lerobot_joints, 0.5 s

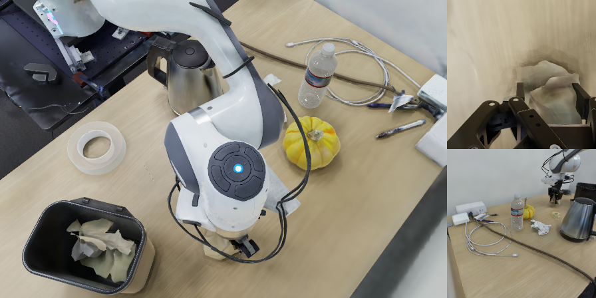R joints -9 56 -7 -70 8 126 83, 728 -185 37, -1 1 -100, 98 -20 -1, 54. Camera 825 -312 743, -30 34 -89, 75 66 0
{"j1.pos": -9.0, "j2.pos": 56.3, "j3.pos": -7.4, "j4.pos": -70.1, "j5.pos": 7.8, "j6.pos": 125.7, "j7.pos": 83.3, "grip.pos": 61}

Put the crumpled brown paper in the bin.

{"j1.pos": -9.5, "j2.pos": 46.0, "j3.pos": -8.0, "j4.pos": -72.1, "j5.pos": 6.3, "j6.pos": 117.6, "j7.pos": 72.9, "grip.pos": 17}
